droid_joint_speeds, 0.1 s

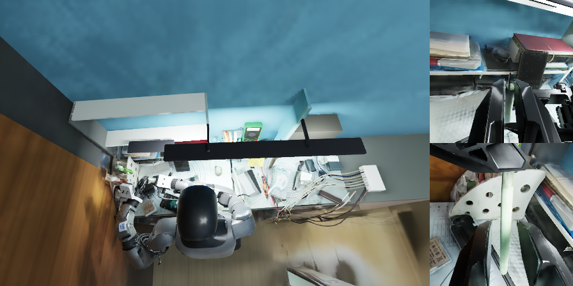R joints -55 8 55 1 23 35 0, 218 233 153, 28 92 -26, 96 -24 17, 22. L joints 23 37 66 -39 -72 54 -26, 215 255 202, 92 -33 -19, -28 -92 27, 7. Camera -25 -38 1046, 42 -2 -91, -6 -100 -1

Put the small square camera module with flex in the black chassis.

[0.19, -0.41, -0.06, -0.84, 0.14, 0.45, -0.06, 0.73, 0.00, 0.01, 0.00, -0.01, -0.02, 0.01, 0.03, 1.00]
